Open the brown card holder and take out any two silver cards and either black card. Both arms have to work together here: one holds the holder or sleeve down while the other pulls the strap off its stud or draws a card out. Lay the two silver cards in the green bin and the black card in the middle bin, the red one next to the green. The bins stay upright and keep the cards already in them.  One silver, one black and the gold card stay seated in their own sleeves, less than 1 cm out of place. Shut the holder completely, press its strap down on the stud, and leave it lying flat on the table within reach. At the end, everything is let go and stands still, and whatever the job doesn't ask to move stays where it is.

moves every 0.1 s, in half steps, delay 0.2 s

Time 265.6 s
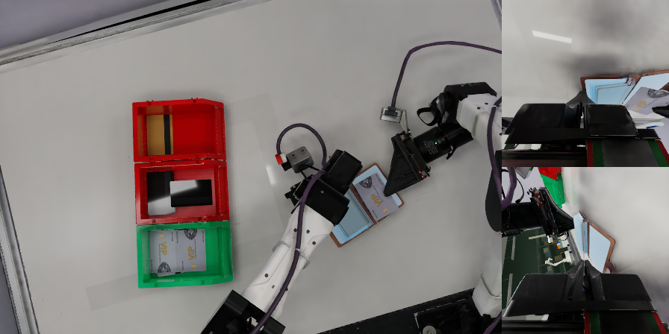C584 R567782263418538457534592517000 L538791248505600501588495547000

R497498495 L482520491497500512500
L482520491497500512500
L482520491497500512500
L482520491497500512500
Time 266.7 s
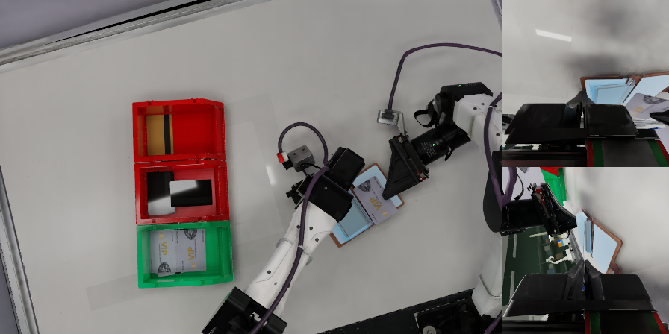C584 R566781262419537455534593517000 L538790248502600498589499546000

R494492498497506505500 L495410497521502460507
R494486498498508508500 L508398502526504449500
R492484498495510509500 L520386524535504439500
R490480499497510512500 L529376539541504434500
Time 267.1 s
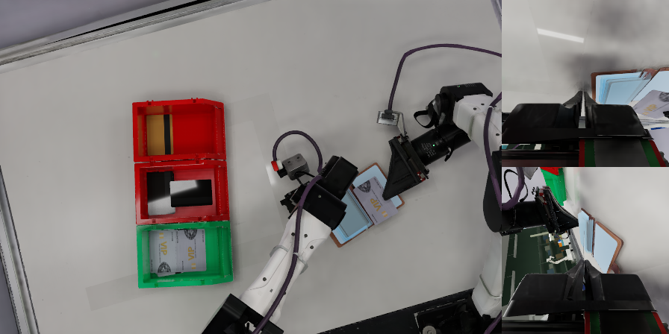C584 R566781262419537454533593516000 L534790243504600497589498546006

R491478502499512512500 L531374539541506432507
R493476504499512512500 L534376536541506432507
R493474502497512510500 L534378534541508432508
R493472504499512510500 L537378533541508434500
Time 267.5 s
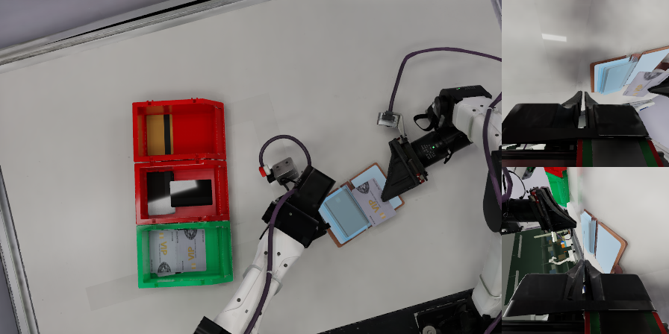C584 R565780261417534456531594513000 L534785243525596507585474545009

R493470504499512510500 L543378541541508432505
R493468504499512510500 L546380544543508433500
R494466507501512511500 L550392547544510431506
R494464507503512511500 L551400547544508431500
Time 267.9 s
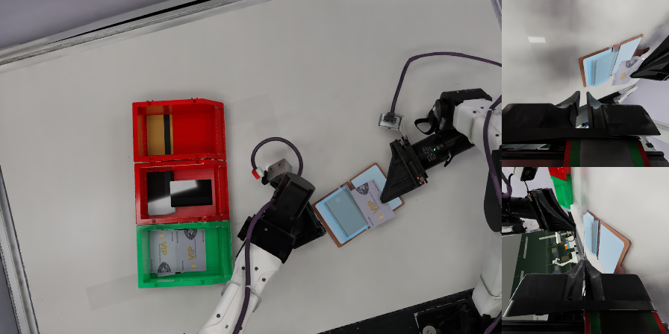C584 R565779260415530458529595509000 L536781244547587516577451541016

R495464505503512511500 L551406549544508431506
R495462505503512511500 L548410550544508429500
R494464507506510510500 L547412550543508433505
R495466509506508508500 L539422546540508438500
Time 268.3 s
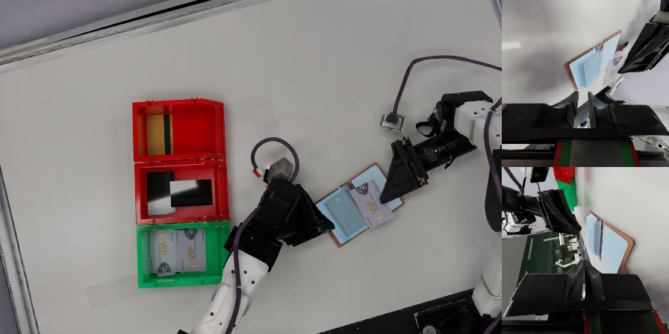C584 R564778260412526460527596505000 L541781247565572524564431533023

R495470509509506506500 L533428538534508445500
R498472508509506506500 L527422532530506458500
R498474508509506506500 L523418531529506460500
R498474508507506504500 L521420530529506460500
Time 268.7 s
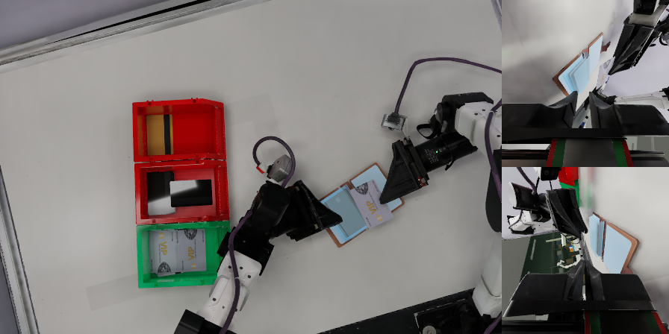C584 R564777260411525461525597504000 L545782250579554530548416526026

R498476506507504504500 L519430528529508460500
R499484504 L515440523525508461500
R499494502 L511434520523506469500
L507424519521506475500
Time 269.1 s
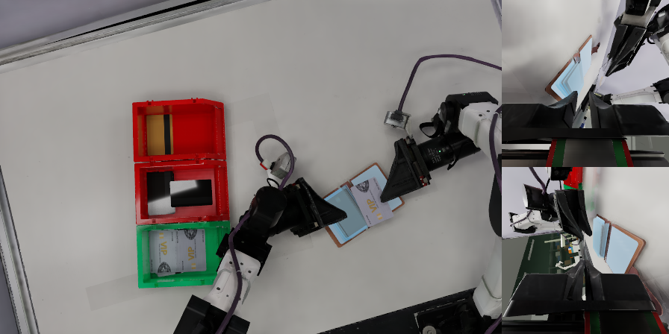C584 R563774261410524464523597507000 L547782252585542532537409520026

R501504498 L504426516519504482500
R501504498 L505430514516506486500
R501506498 L503436513516506488500
R500504500 L501438513514506487500
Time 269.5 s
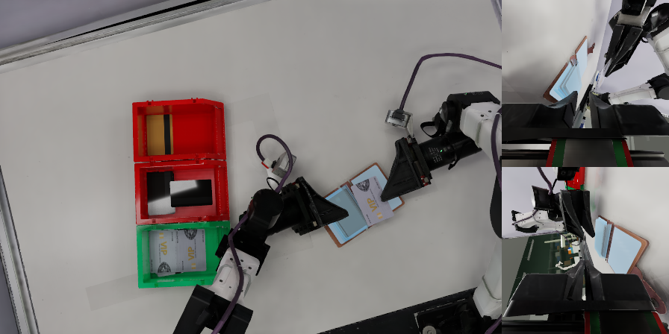C584 R563773261410524465523597508000 L548781253587535534531407517026

R500504500 L501440513513504489500
R500504500 L503446513513502491500
R500504500 L505452512512502493500
R500504500 L508458510512502495500
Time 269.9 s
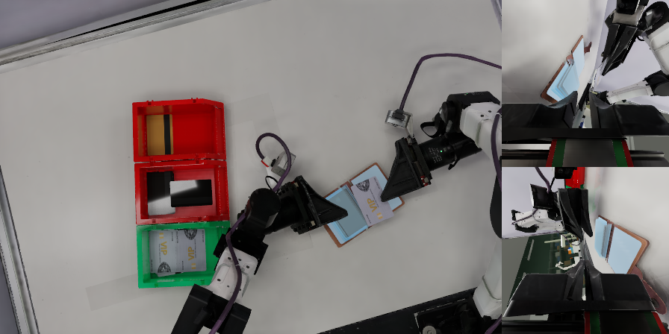C584 R563773261410524465523597508000 L548779254589532533529406516026

R500504500 L506472508507500498500
R500504500 L503490503
R500504500 L500506500
R500504500 L499512498
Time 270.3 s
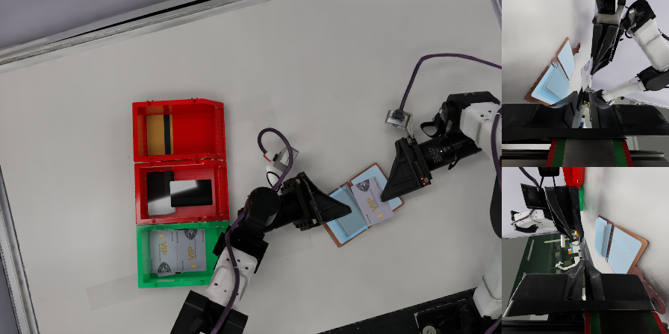C584 R563773261410524465523597508000 L549772255590527533525404510026

L499512498
L499512498
L499512498
L499512498
L499512498
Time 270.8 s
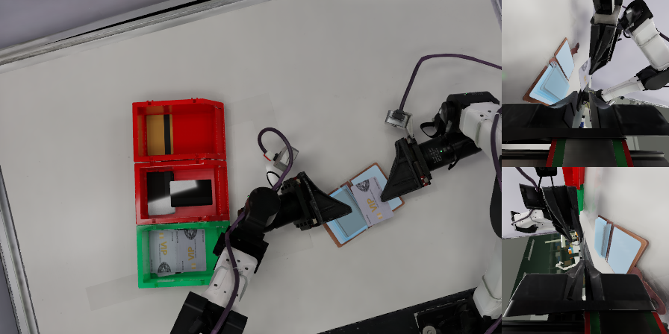C584 R563773261410524465523597507000 L549772255590527534525404509026

L499510498
L498510499
L498508499
L498506499
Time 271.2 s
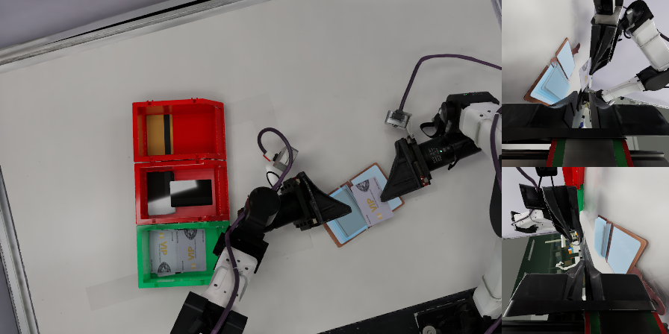C584 R563773261410524464523597507000 L549772255590528534526404510026

L501506498
L501506498
L501504498
L515510504
L527512507
L532514511
L538514512
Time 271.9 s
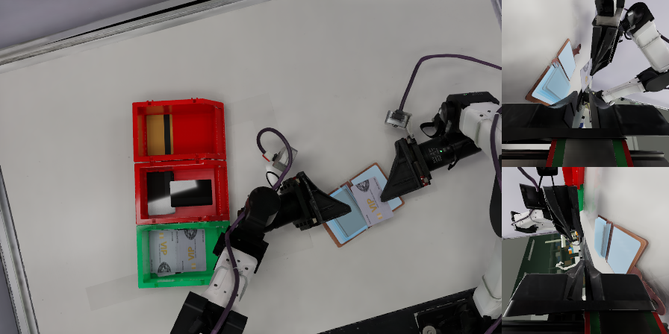C584 R563773261410524464523597507000 L549773256589528534526404511026

L536514512
L531512515
L524510513
L522508510
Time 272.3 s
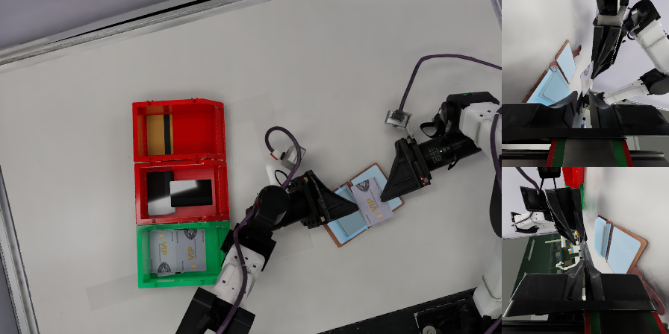C584 R563773261410524464523597507000 L553775256589529534527404510026

L522510510
L527510509
L528512510
L523510508
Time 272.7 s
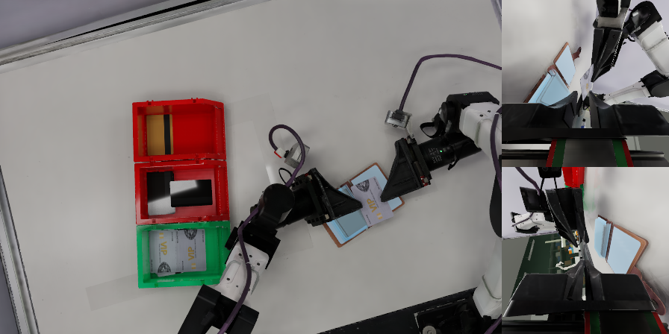C584 R563773261410524464523597507000 L555775258589529535527404510026

L517508507
L511506505
L509506505
L509506505
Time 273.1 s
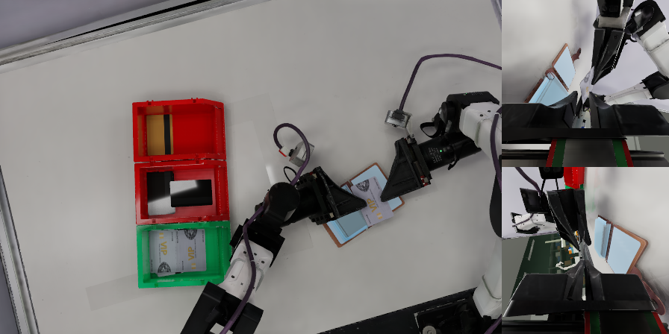C584 R563773261410524464523597507000 L557776258589529535527404510026

L510506503
L506504500
L504500499
hold
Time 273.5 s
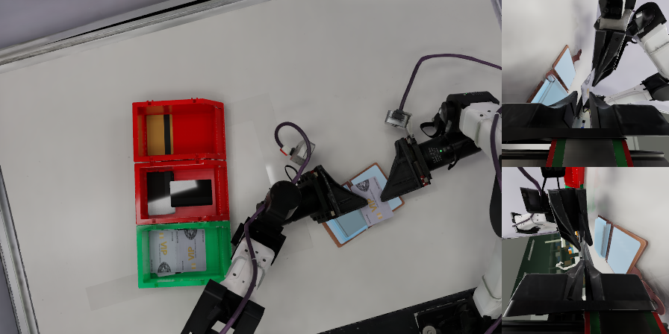C584 R563773261410524465523597507000 L557777259589529534527404511026

hold
hold
hold
hold
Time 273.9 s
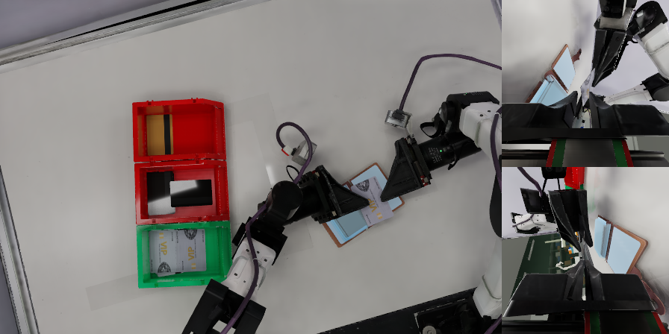C584 R563773261410524465523597507000 L558776259590529534526404511026

L500500500500500500492
L500500500500500500492
L500500500500500500485
L500500500500500500488
L498500499500500500489
L498502499500500500493
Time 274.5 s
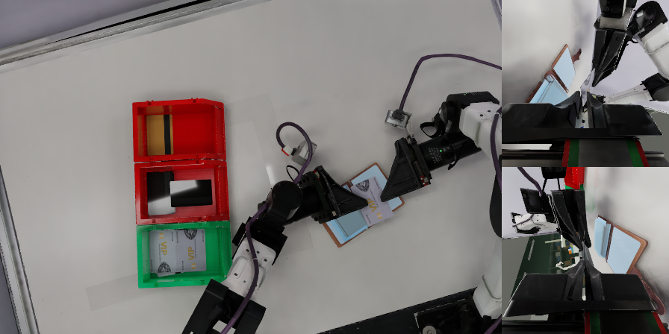C584 R563773261410524465523597507000 L558776259590529534526404511013

L499502498500500500493
L499502498502500501495
L498502499502500501495
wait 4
R500498500498500499514
R500498500498500499510
R500498500498502499508 L499504498
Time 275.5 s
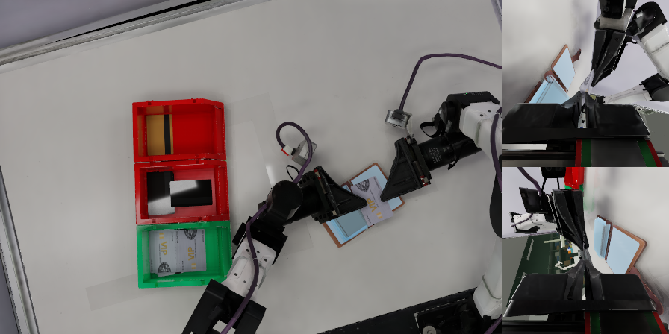C584 R563774261410524464523597508001 L558776259590528534526404511008

R498494499 L497510495
R498492499 L497512495
R498492499 L497512495
R498492499 L497512495
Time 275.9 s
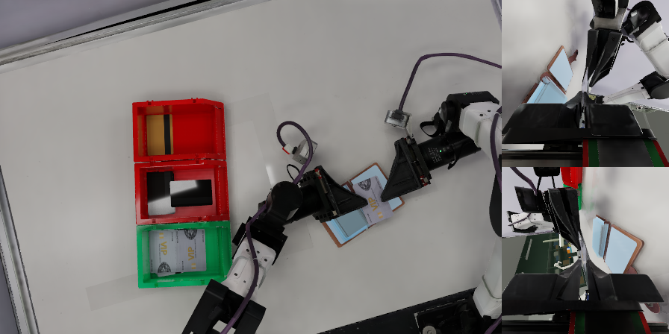C584 R564774261410525464523597509011 L558775259590526535525404509003

R498492499496502501509 L497512495
R498492499498502501509 L497512495
R498494499498502501507 L497510495
R498494499 L499508496
R498494499 L499508498
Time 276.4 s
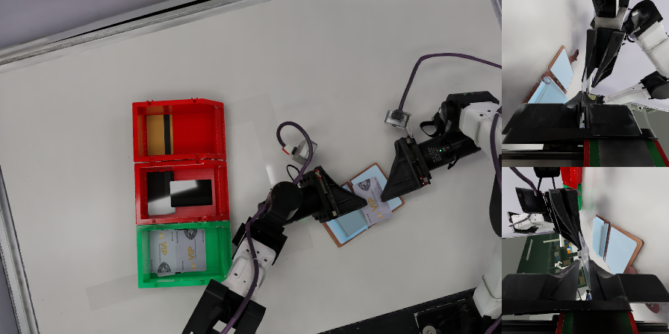C584 R564774261410525464524597508020 L558775259590527535525404509002

R498494499 L499508498
R512490503502502492500 L499508498
R527488509505502483500 L499506498
R529490516512498472500 L475488491488490505499
R531492523521492462500 L452470485483480510499
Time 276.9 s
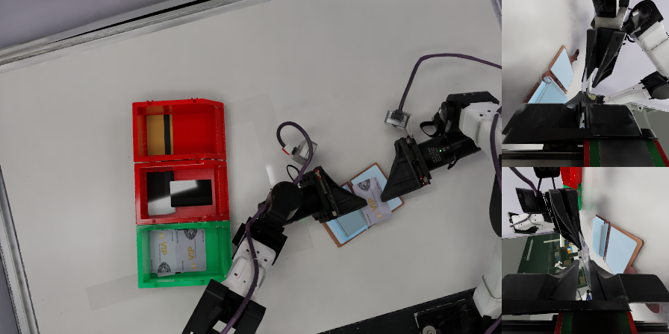C584 R564775261410526464525597507021 L558775259590527534525404509002

R525494521518492463500 L446464485480478511499
R522514527526486459493 L442428499488472507500
R523538531530484456493 L441388519499466502500
R520546532532482459495 L446386523502468499500
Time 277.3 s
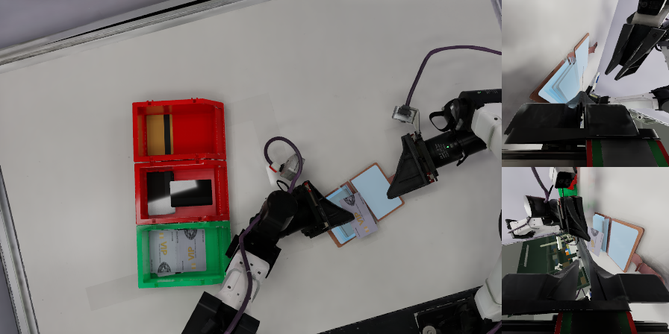C584 R567770263414537465537593508019 L551781251583544534536411527000

R513548528537480456500 L442390522500466500500
R508548531540480453500 L437400518496464501500
R506546531539482457500 L440420515494466500500
R506548531539482455495 L433418511493464502500
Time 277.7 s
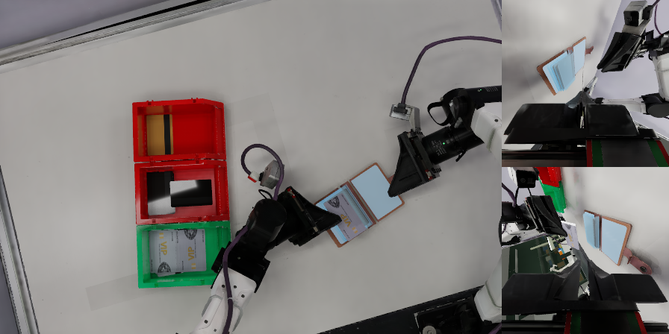C584 R567773263422550463548586514014 L543771251576550542537414534000

R507552529539484455495 L430416512493462502500
R507550527538484459500 L439424512494466500500
R506548524539484457500 L431424510494464500500
R506548524539484455500 L425428509491462502500
